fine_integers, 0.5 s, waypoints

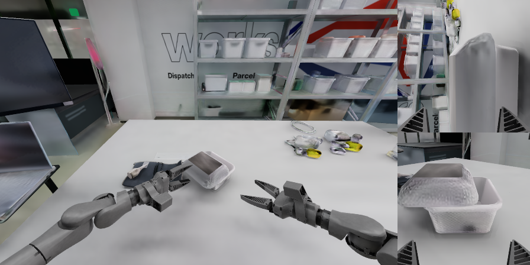R 309 -206 95, 70 63 -34, 67 -74 0, 107. L 369 74 135, 66 -73 -20, -14 14 -98, 83. Base. Camera -118 25 639, 86 0 -50, 0 -100 0
30931,-20556,9483,-21287,-8263,-14917,10683,36860,7447,13460,-7704,19886,-16332,8300,0,0,0

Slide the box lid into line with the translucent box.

30892,-20554,9438,-21292,-8257,-14906,10778,37004,7210,14298,-7754,20027,-16210,8462,-1,-1,5
